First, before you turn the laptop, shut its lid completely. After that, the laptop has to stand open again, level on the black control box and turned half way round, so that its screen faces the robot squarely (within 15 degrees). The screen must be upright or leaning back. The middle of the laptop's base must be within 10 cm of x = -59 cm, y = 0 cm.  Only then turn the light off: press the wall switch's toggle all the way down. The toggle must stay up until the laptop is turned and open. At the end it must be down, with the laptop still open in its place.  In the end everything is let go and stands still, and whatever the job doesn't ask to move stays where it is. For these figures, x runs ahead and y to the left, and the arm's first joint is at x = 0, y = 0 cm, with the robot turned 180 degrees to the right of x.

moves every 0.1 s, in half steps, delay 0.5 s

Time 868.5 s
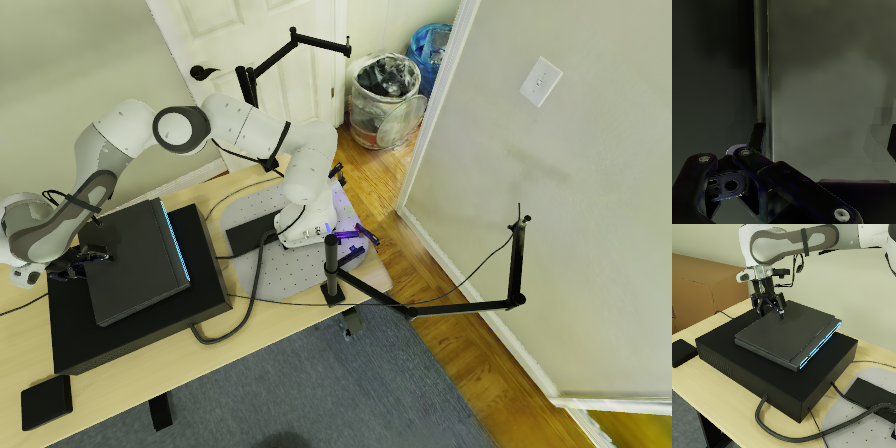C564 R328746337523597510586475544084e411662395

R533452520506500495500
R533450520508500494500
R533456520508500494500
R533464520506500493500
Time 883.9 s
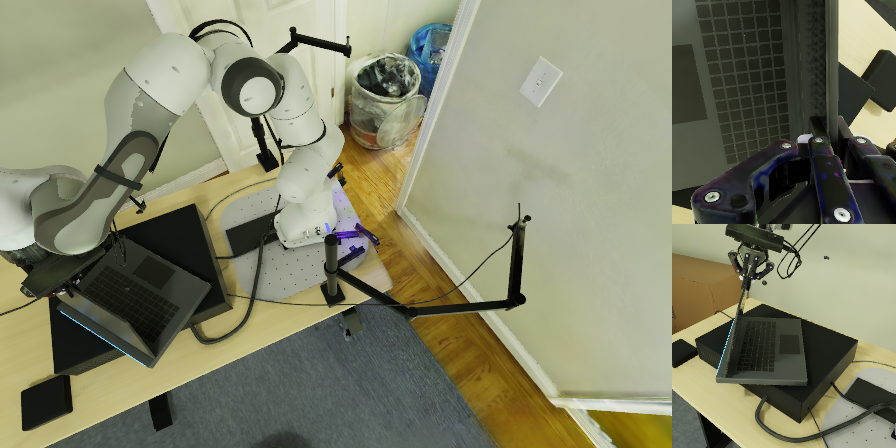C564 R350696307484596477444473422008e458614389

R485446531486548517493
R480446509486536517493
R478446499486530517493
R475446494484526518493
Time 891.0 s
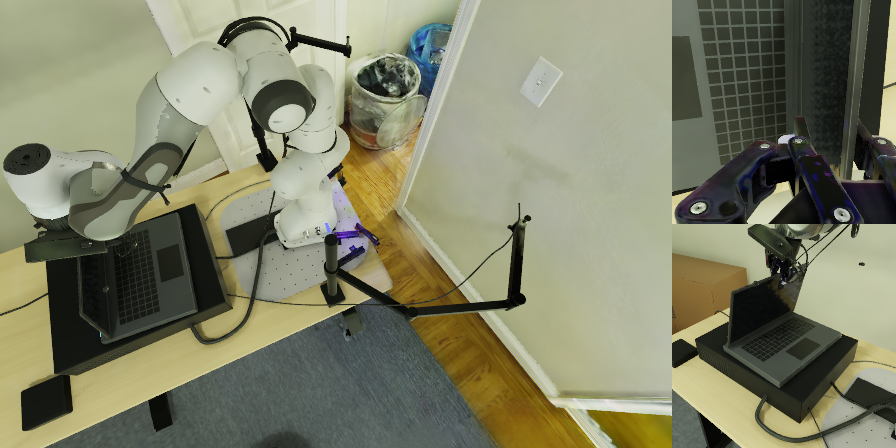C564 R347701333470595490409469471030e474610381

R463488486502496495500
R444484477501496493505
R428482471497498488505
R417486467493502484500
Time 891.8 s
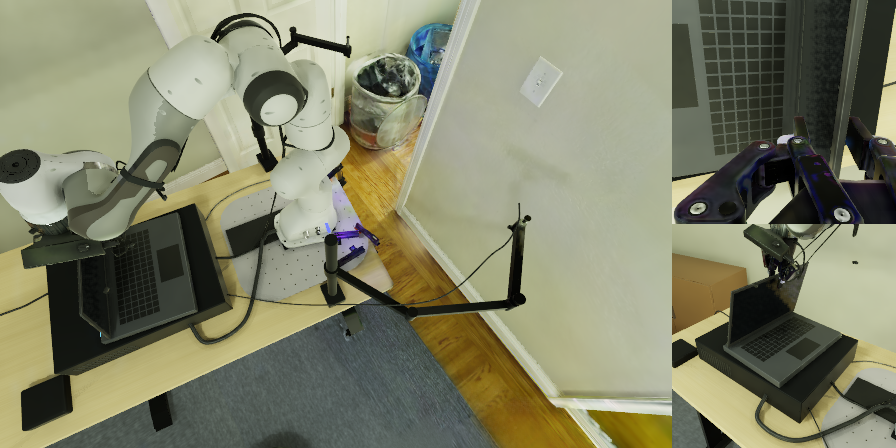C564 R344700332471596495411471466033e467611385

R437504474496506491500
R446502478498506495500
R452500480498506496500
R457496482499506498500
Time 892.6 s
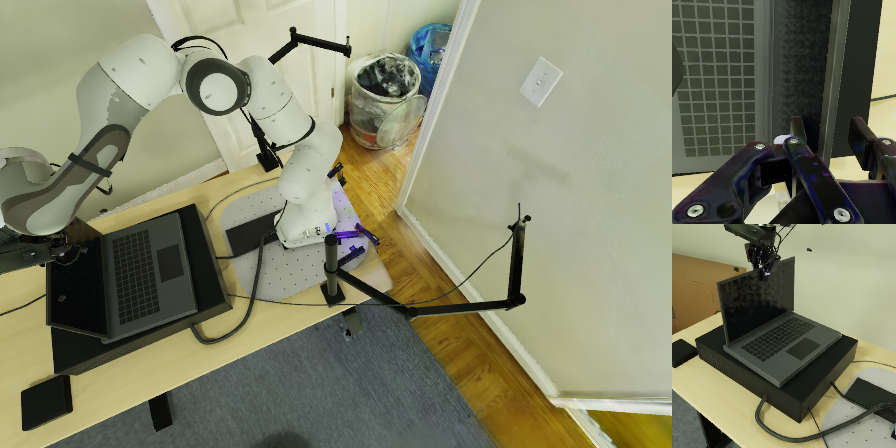C564 R328700326485599495408484465035e438625396

R465496485500506500500
R471496489500506500500
R476494491499506503500
R479494492499506503500
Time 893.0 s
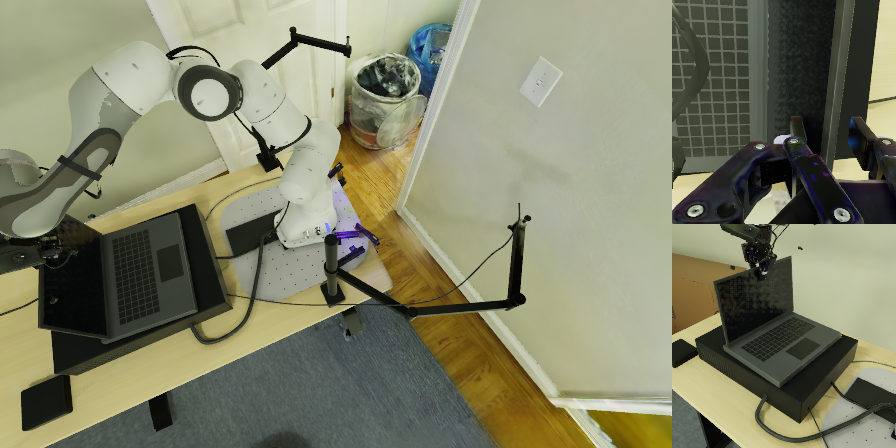C564 R325700325488599495407487464035e434629395

R481492493500506504500
R482492495500506504500
R484492494500504504500
R488492497
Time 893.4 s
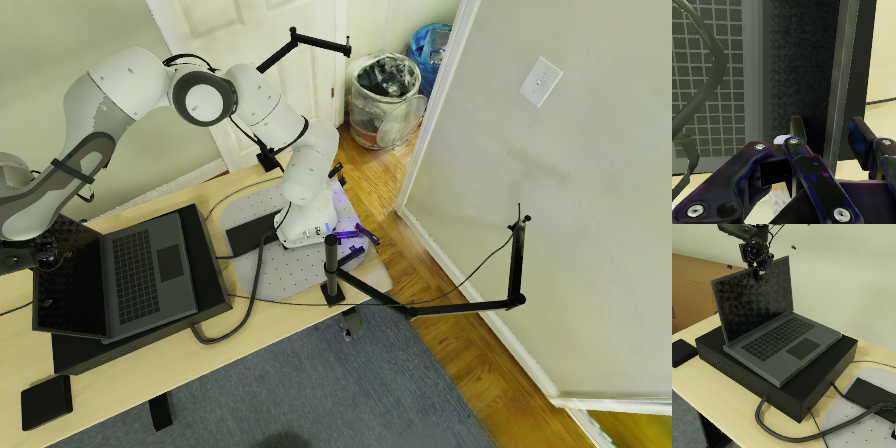C564 R323701324489599496407488465035e431631394

R490492498
R496494500
R498496501
hold
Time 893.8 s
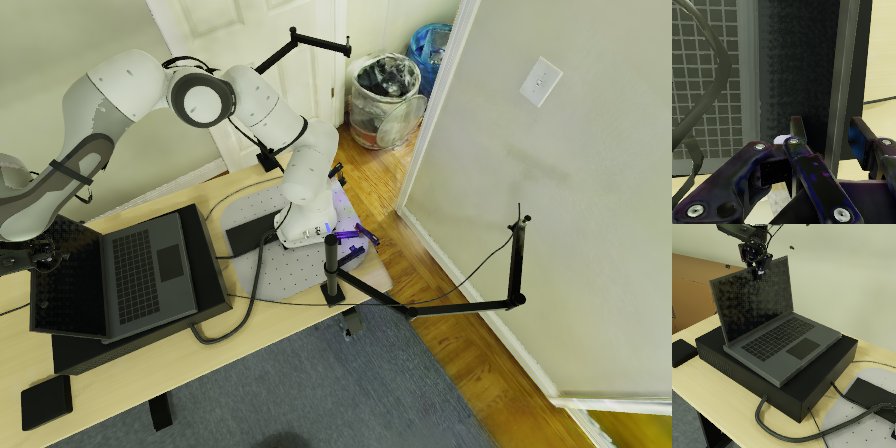C564 R322701324489599496407488466035e430632393

hold
hold
hold
hold
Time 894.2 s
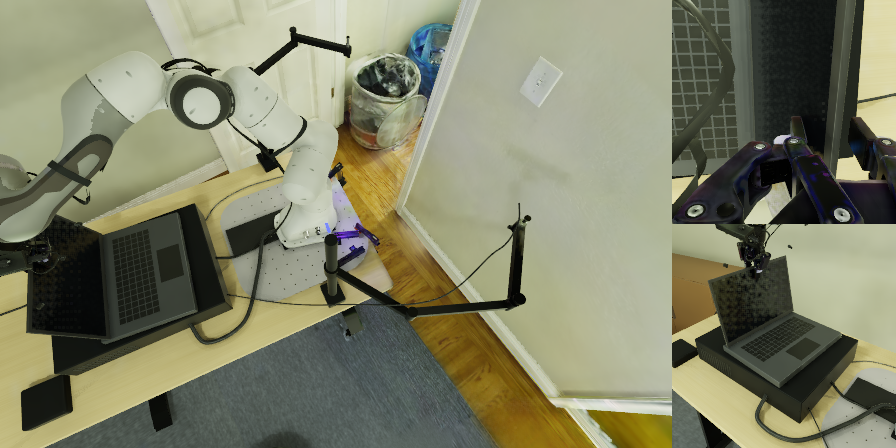C564 R320700323487599495407487467035e429633393

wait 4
R501484502502500499520
R501466502502500499520
R505440502502500499537
R511420504501500497529
R534398511501500497531
R553384515501498497523
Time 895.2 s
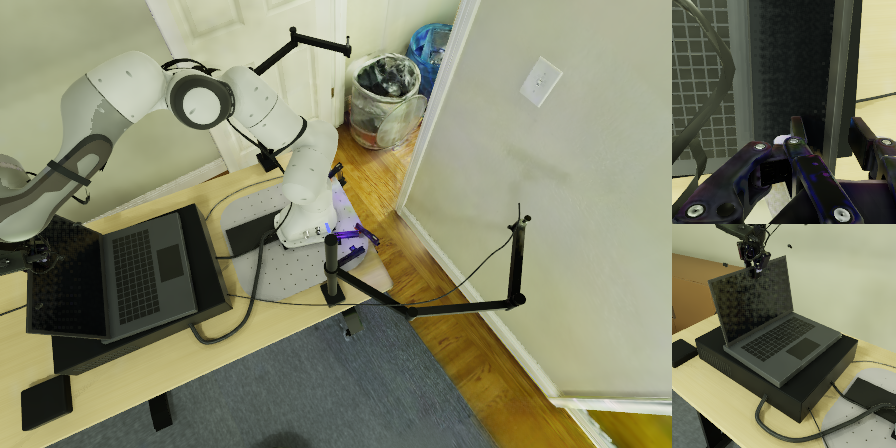C564 R320700323487599495407486467036e429633393

R576396523500498496515
R593414526499498494506
R603436532499496494500
R588466530501496493500
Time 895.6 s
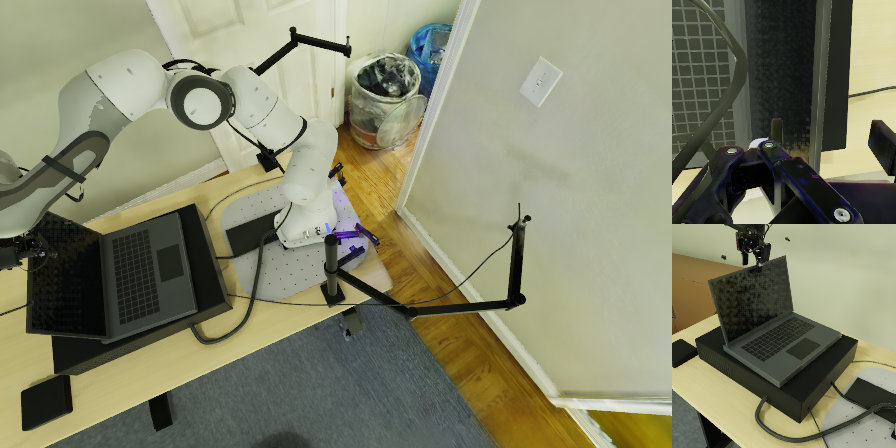C564 R319693323486599496406485468066e430632392

R594480528504494494500
R602486522504492494500
R610486520504490494500
R590490519503492497500
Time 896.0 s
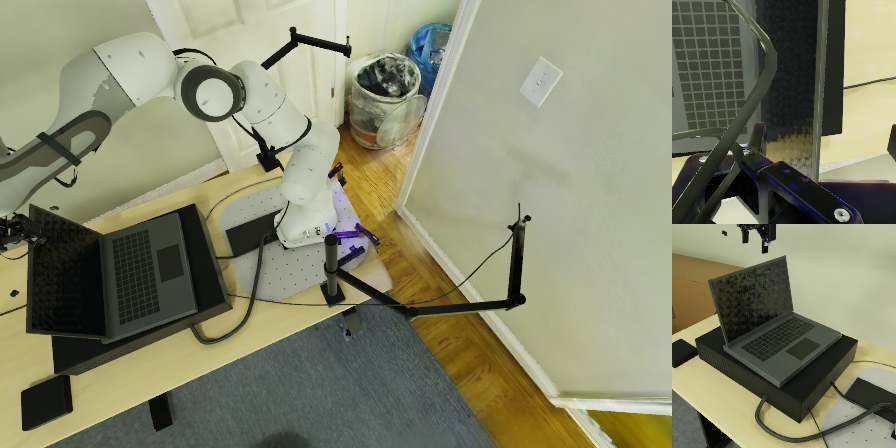C564 R326677325485599495406484469084e436626393

R590494519506492499500
R593500515504492500500
R600500518506492499500
R578506522510494502500
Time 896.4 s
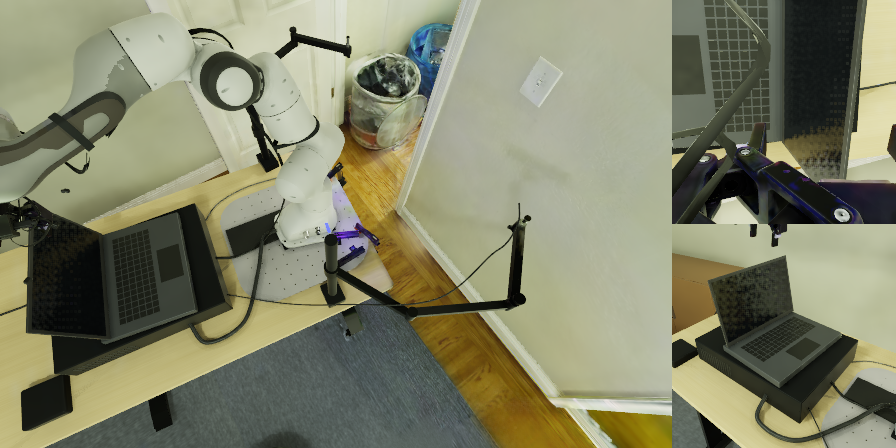C564 R337671328487599494407486467084e447619395

R578508526513496505500
R586504525510496502500
R597498526506494499500
R582498520504494498500
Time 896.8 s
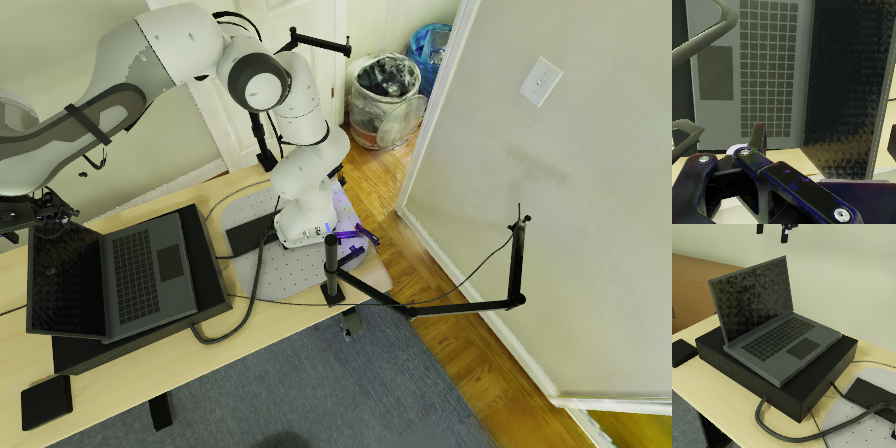C564 R350666328490599491408487463084e463612389

R585496514502492499500
R593498511500492496500
R603498510498490495500
R583500508498492496500
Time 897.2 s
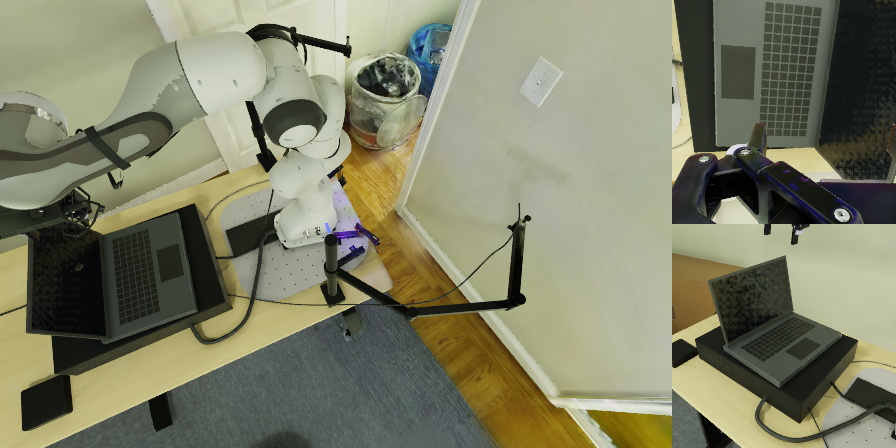C564 R361665330489599494409488460084e482611373

R587498507498492496500
R593500506498490495500
R603498508495488494500
R584500506496490495500
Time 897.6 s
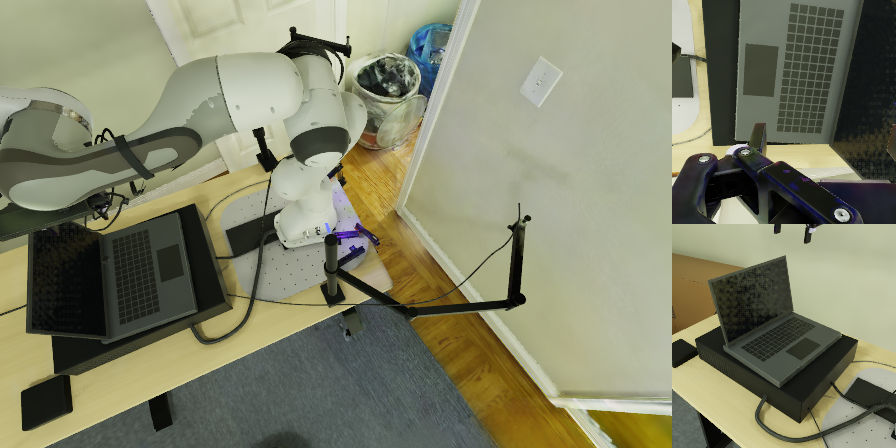C564 R373662332489599497411488457084e495613365

R586500505496490495500
R591500502496490495500
R596498503495490494500
R582500502496492495500
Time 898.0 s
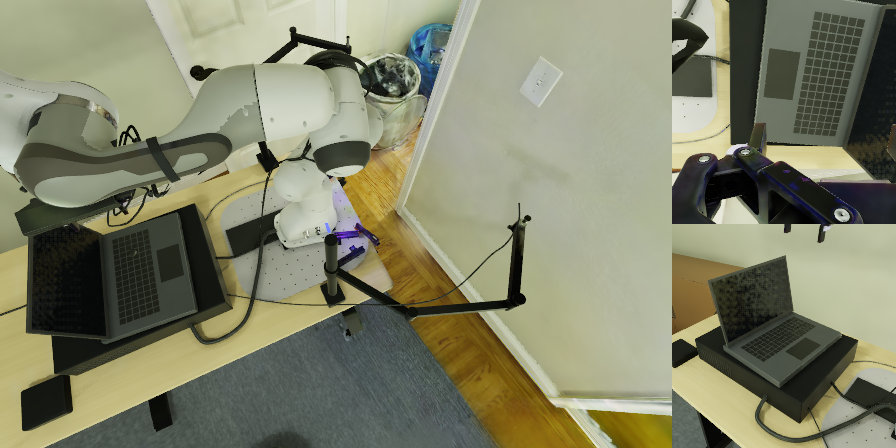C564 R384659333489599498412489454084e506616362

R575502501494492496500
R566506501493492494500
R559508499493492494500
R552508498495492494500
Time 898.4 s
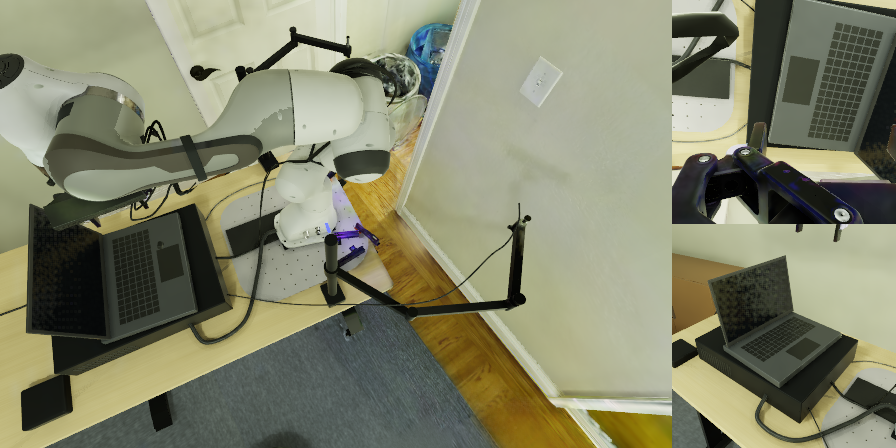C564 R396657335490599498414490451084e516619362

R544508495495492494500
R540508495493494494500
R535508495493494494500
R532510494492494493500
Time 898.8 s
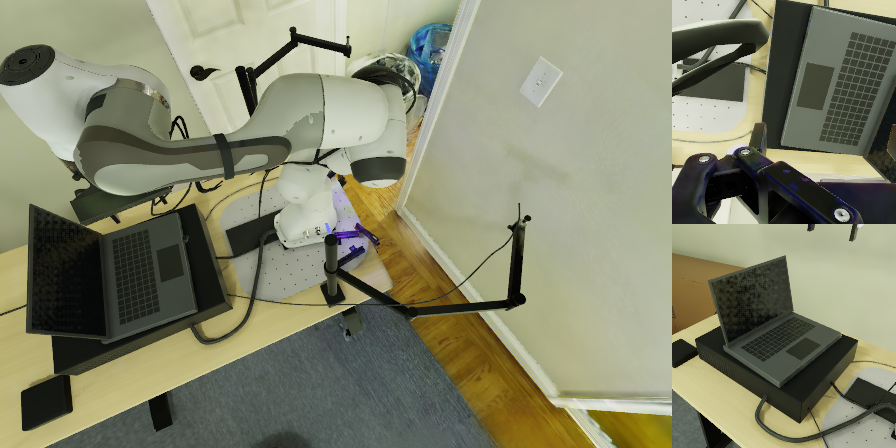C564 R406655336490599498415490449084e524623361

R531510495492494493500
R530510493492494493500
R525510493493494494500
R520512491493494494500
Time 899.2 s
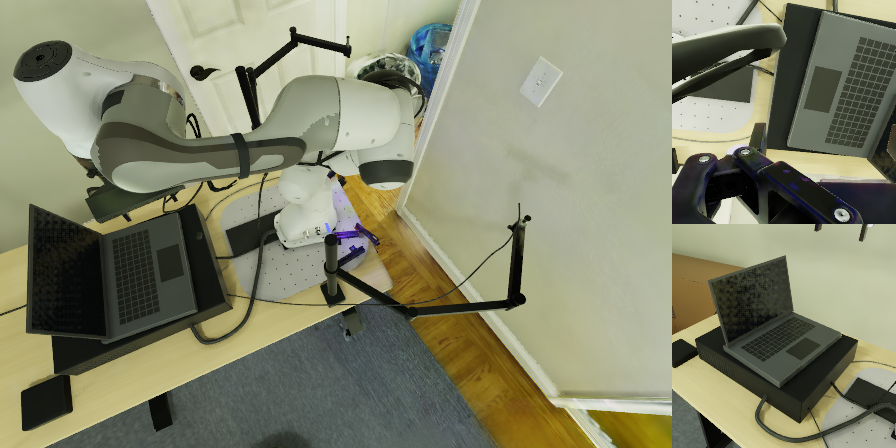C564 R411654336489599499416490447084e528625362

R516512491493494494500
R514514492492494493500
R512514492492496493500e500506489
R511512491492496493500e500504489
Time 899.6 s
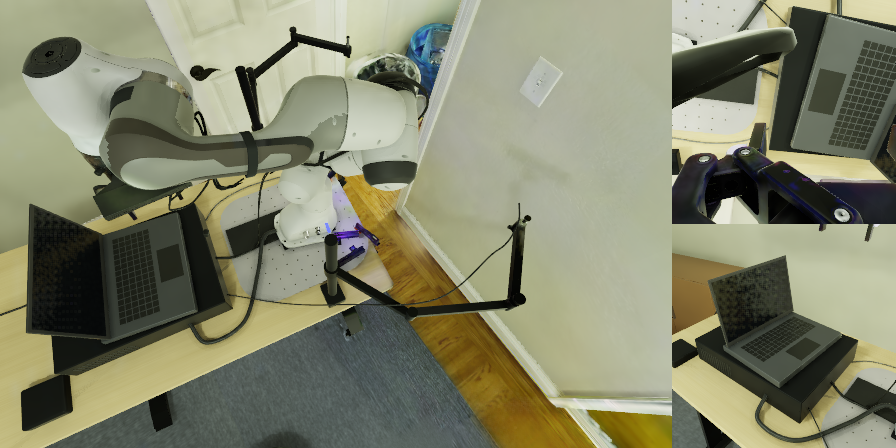C564 R414653337490599498416491447084e530626362

R508510494496496495500
R504506498
hold
hold
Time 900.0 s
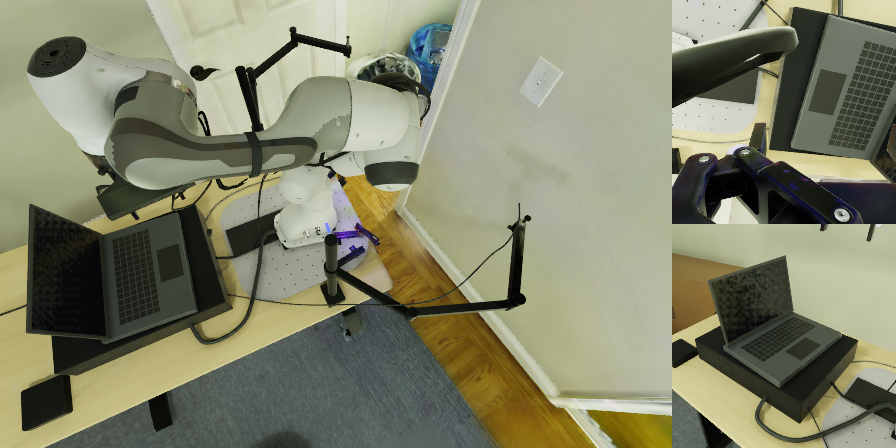C564 R415653336490599498416490446084e531627362

hold
hold
hold
hold
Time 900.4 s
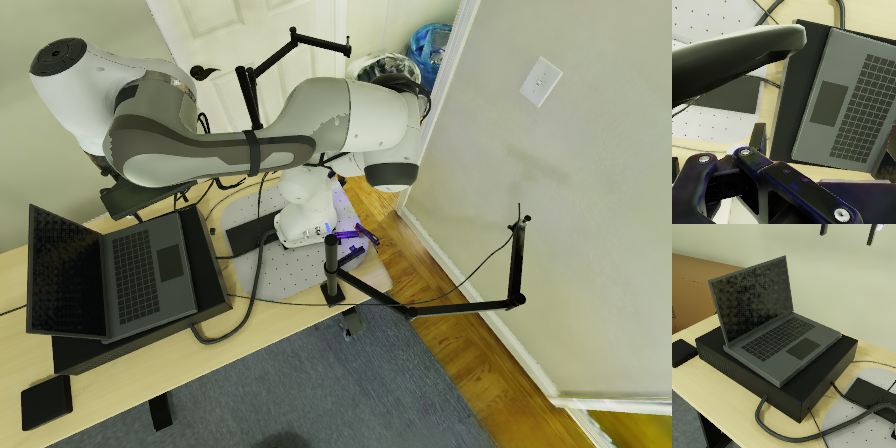C564 R416655335493600495417491444084e531627362

hold
hold
hold
hold
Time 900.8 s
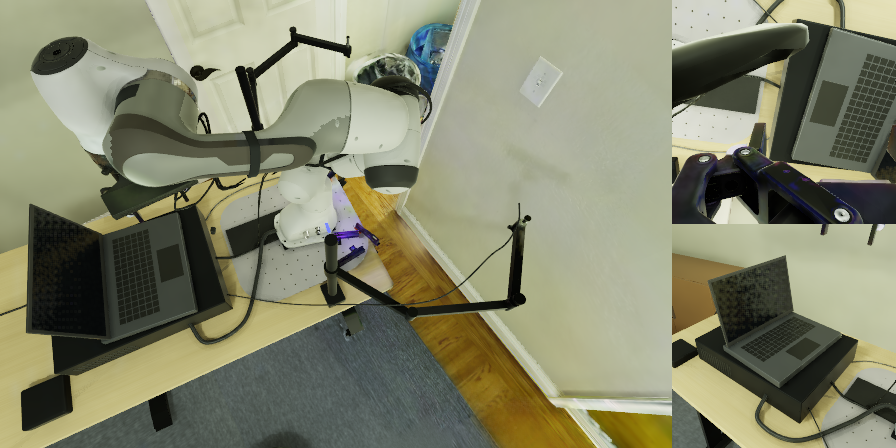C564 R416655336492600495417491444084e531628361

hold
R499498498e499498503
R502498490498496501500e501498506
R509498476496492502500e506498513
R518498461495484502500e512498521
R525496445493478503500e518496534
R537496431490470507500e523496545
R544496418488466508500e527496556
R553496408484460509500e530496566
R565498400482456508500e529496574
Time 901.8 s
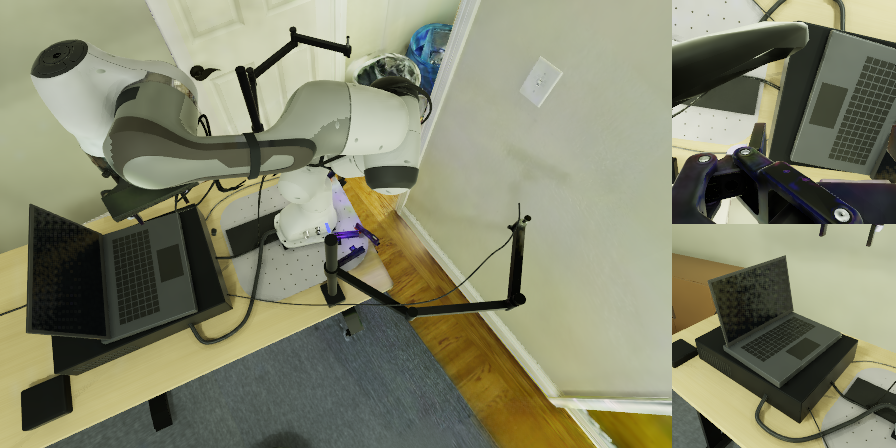C564 R417655334493600495418491443084e531628361

R578498396480450509500e529494583
R592498392477446508500e527494593
R607496392475442507500e523494604
R624494391474440505500e516494612
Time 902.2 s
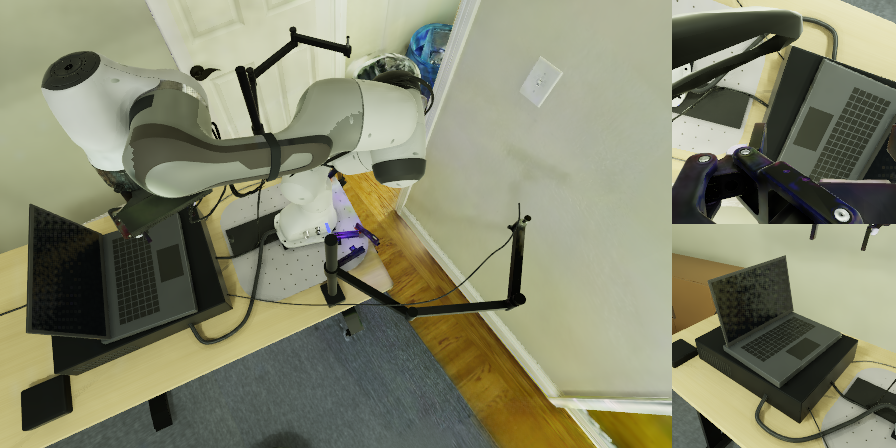C564 R423654324492599490427487432084e534628366

R641492394471436504500e509492617
R659492399470434502500e499492623
R673490408470432501500e490492628
R690488420469430499500e478492631
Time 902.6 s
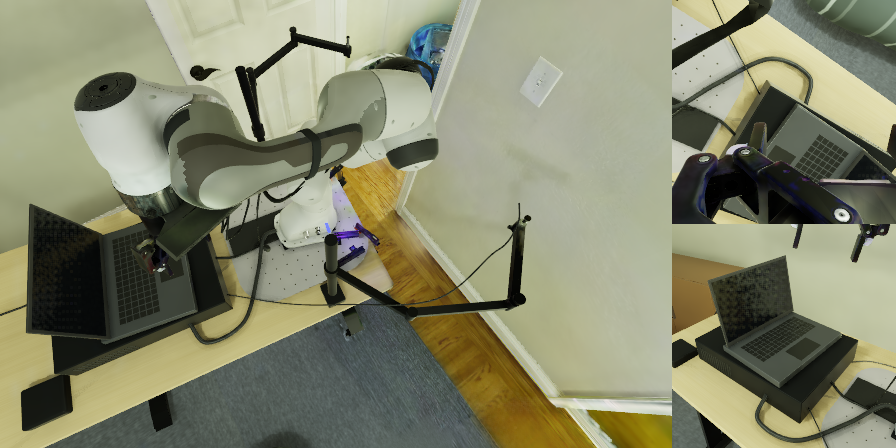C564 R436654307493598479447479418084e539628376

R703486434468430497500e466492632
R715486451466428493500e453490633
R725484468465428492500e439490631
R732484489466426489500e426490626
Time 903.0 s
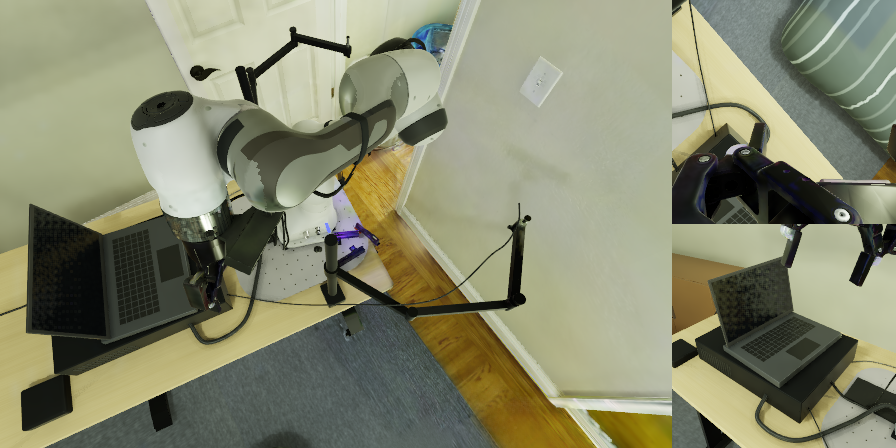C564 R459652291500594466477467408084e541628391

R738484511468428488500e412490621
R739482532469428485500e399488612
R738482554470428483500e388488601
R733482577471430480500e379488590
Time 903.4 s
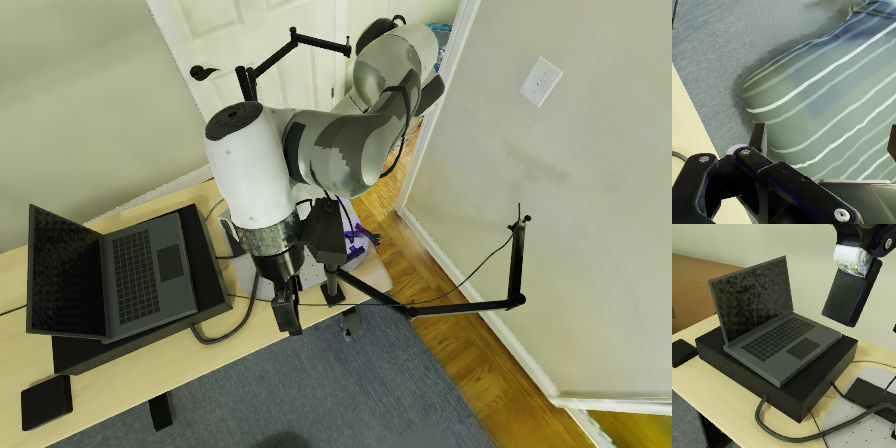C564 R492649280515588455510453412084e538628409

R725484598475430478500e368488577
R714486618477432478500e362486563
R702486635478434477500e355486548
R687488650480436476500e353486534
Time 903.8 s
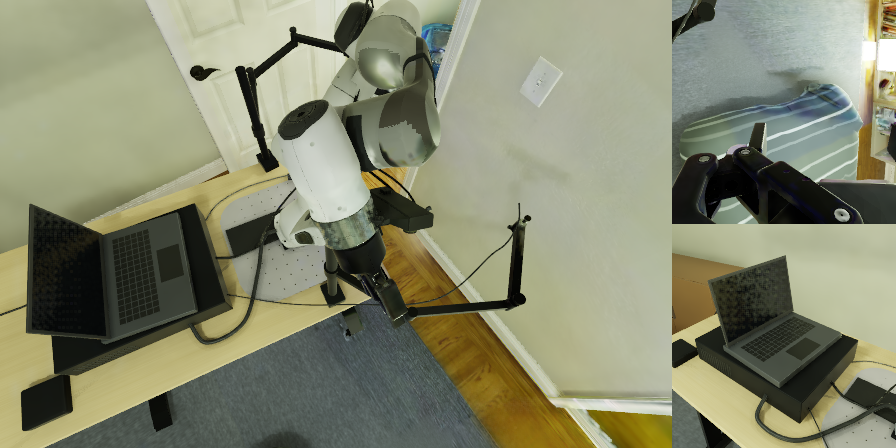C564 R530646282537579452538439430084e528628427

R671490664484438474500e351486520
R652492675487440475500e352486503
R634494683488442475500e355486489
R617496689491444476500e357486475
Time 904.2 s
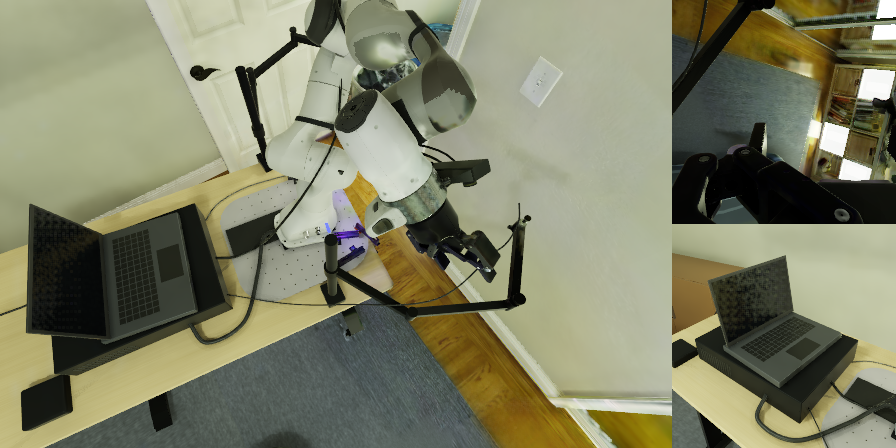C564 R566642298561568460553427456084e512628439

R599500692494448476500e362484462
R581504692496450477500e369484450
R565506690497452479500e379486441
R550510686500454480500e390486431
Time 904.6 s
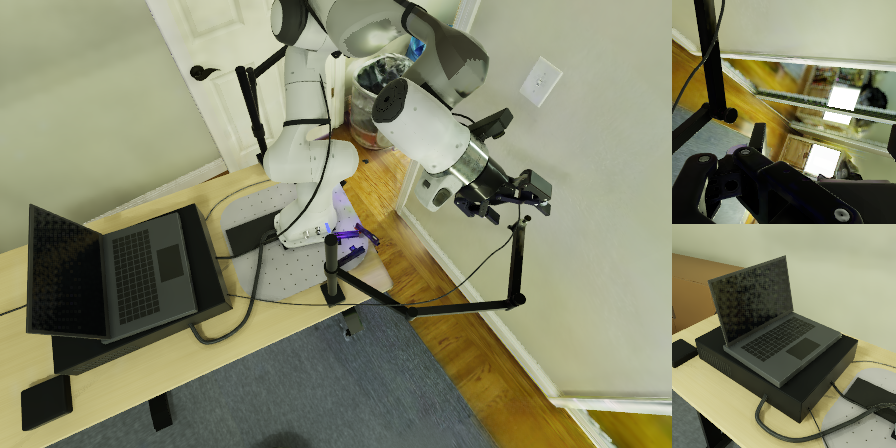C564 R594639325579557478554418481084e492627444

R535512679501458484500e400486425
R523514672502460486500e409486421
R511516664502464486500e418486416
R502518655503466488500e428486414
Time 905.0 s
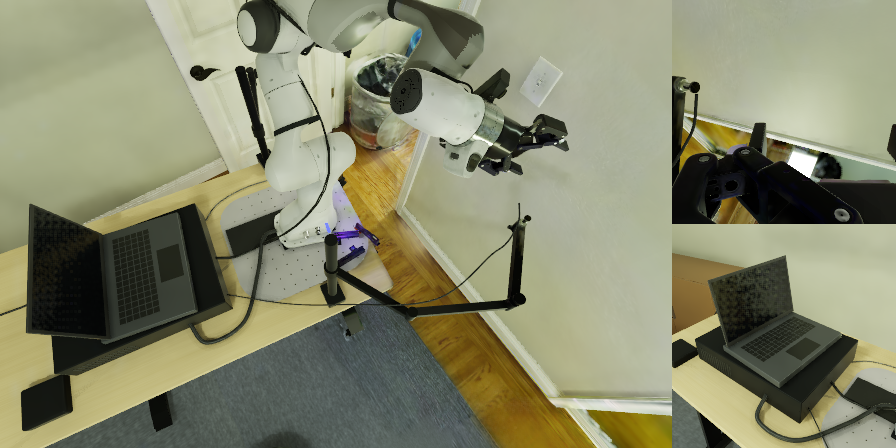C564 R610638357588547500547412499084e473627442

R493520644502468490500e437488414
R488520633503470492500e449488416
R484520619503474492500e456488419
R483520607504478494500e465488424
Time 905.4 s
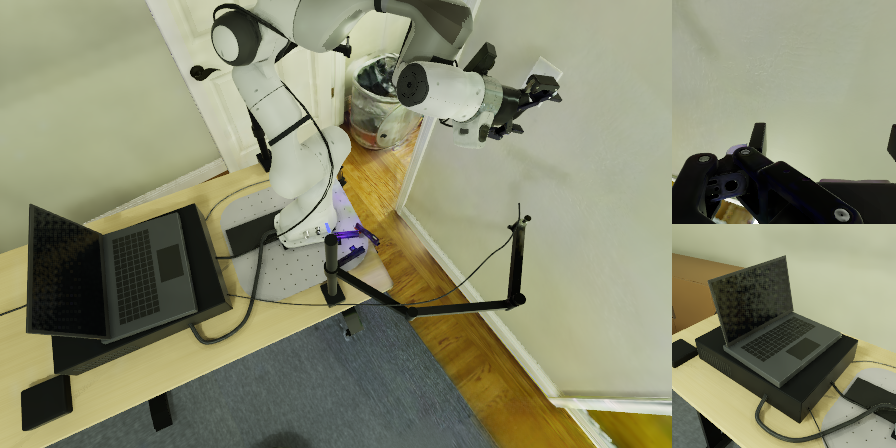C564 R615638386590540520539408508084e458626434

R481522594502480495500e473488427
R482522581501482497500e478488433
R483520565501486497500e486488440
R486518550501488497500e491488447
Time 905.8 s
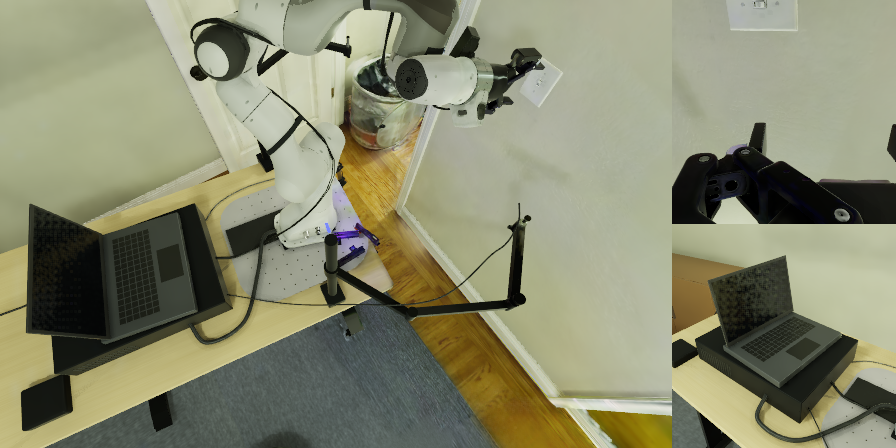C564 R614639410587535536532406513084e448626425

R491516537501492497500e495490456
R495514522e499490465
R500514509e503490472
R503512501
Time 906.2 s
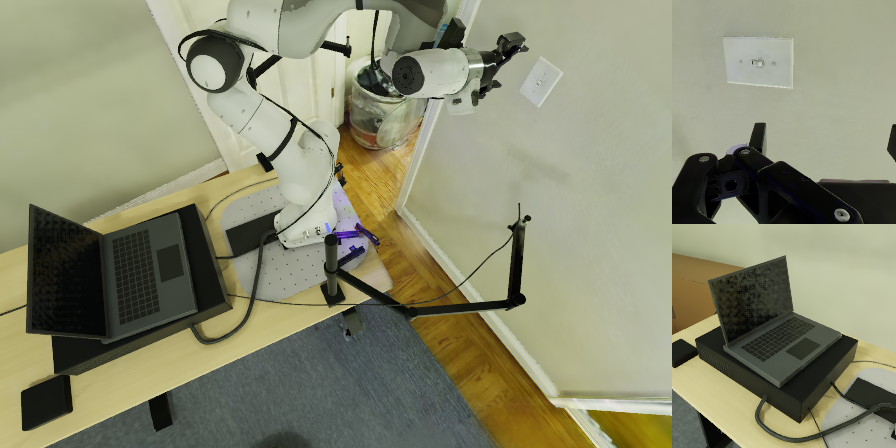C564 R611641425583532546528405516084e443626417

R504510498
R504510498
R504510498
R504510498
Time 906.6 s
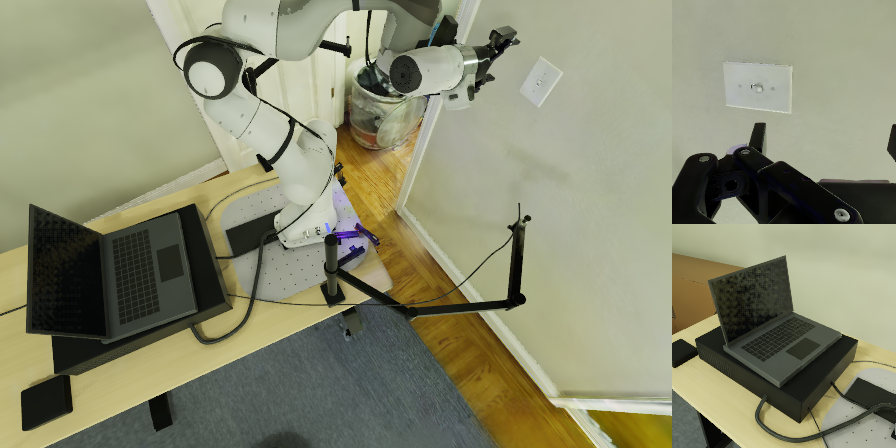C564 R609642431581531550526405516084e442625413

R502506499
hold
hold
hold
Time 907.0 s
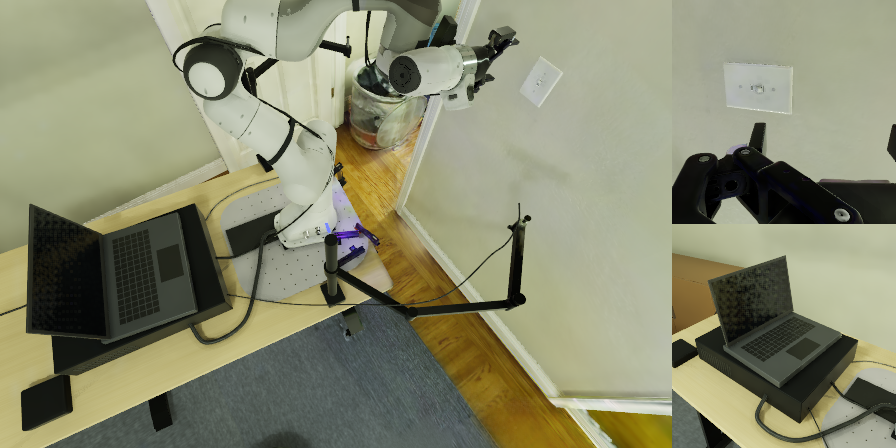C564 R609642432581531550526405516084e442625412

hold
hold
hold
hold
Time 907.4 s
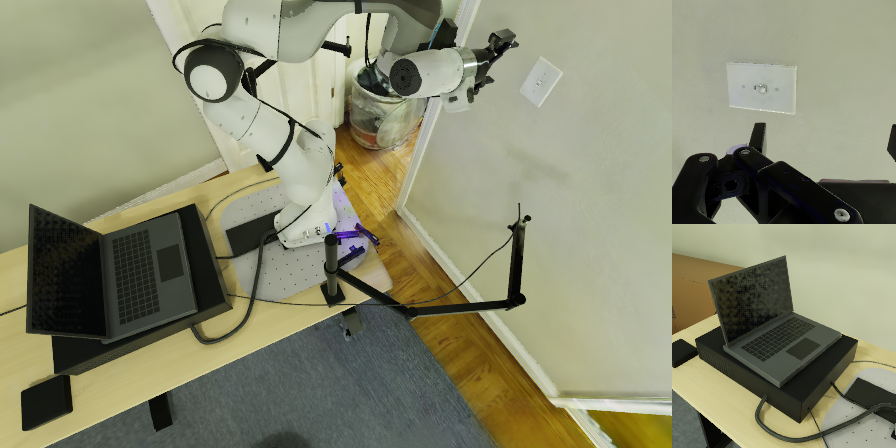C564 R609644431581531550526405516084e442624410

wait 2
R521518508502498499500
R542540514503498497500
R557558520e569468535
R573572524502500499500e586464544
R581574523501500497500
R583566524
R584562525503496497500
R587560526505494496500e614462514
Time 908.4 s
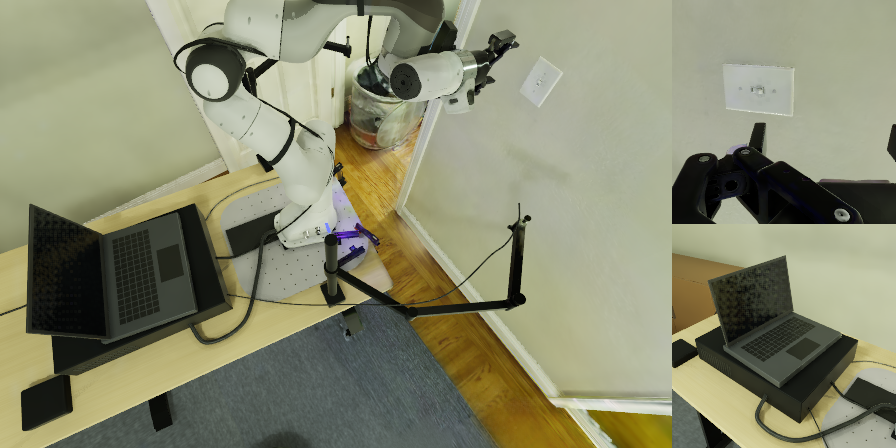C564 R610645432581528551524404515084e444623410

R585558527506494495500e615464507
R587558526506494495500
R586558529506496493500
R584556530506496493500
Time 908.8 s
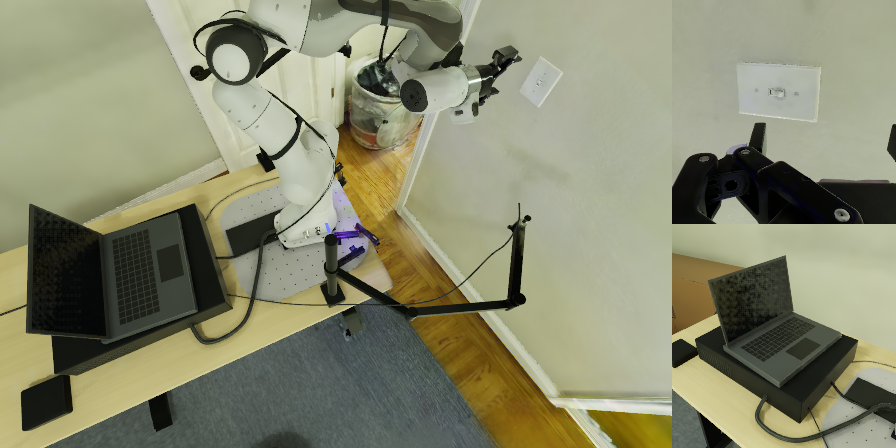C564 R619657435582527550523404515084e455619415

R586556534506496495500
R586552535505494496500
R572534527505496496500
R569528526505496498500
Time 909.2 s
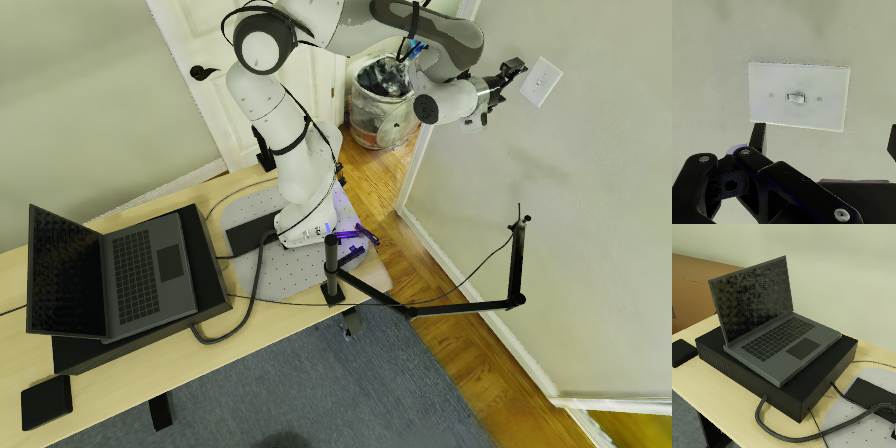C564 R629667439583525551521403514084e469614416

R563522526
R555518525
R549516522
R546512519
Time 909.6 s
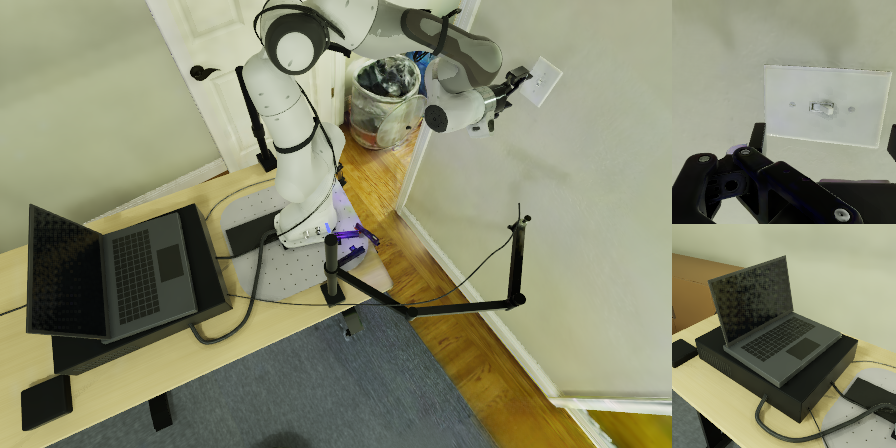C564 R638676443583523552519403513084e483611413

R536506512
R532502512
R529502511
R526500510
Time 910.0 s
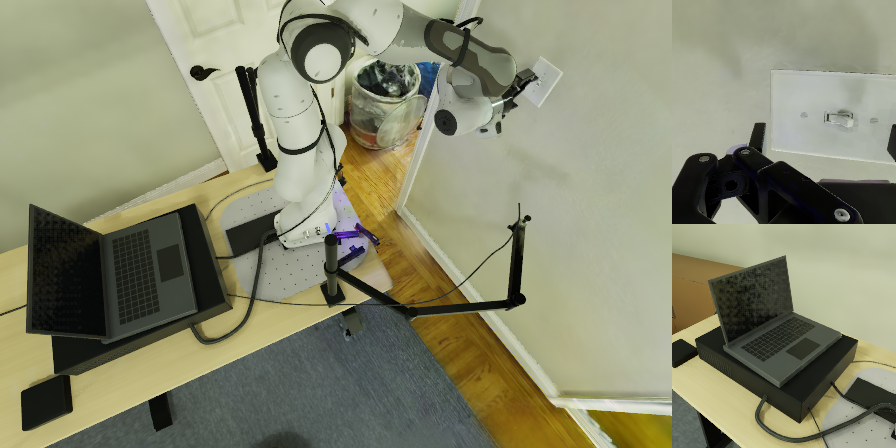C564 R645680447582521553518402512084e494610408

R526498510
R526498508
R526498508
R526498508
